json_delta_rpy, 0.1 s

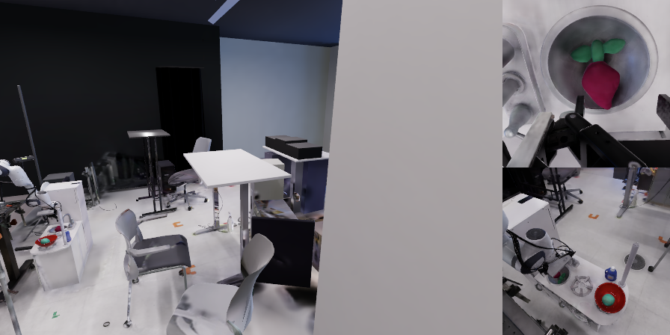R 557 197 83, 5 16 -99, -100 1 -5, 74. Camera 1701 -2615 1276, 31 91 -26, 95 -32 0

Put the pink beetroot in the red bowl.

{"arm": {"position": {"x": 2.4, "y": 2.5, "z": -9.9}, "rotation": {"roll": 0.5, "pitch": 0.3, "yaw": -0.4}}}
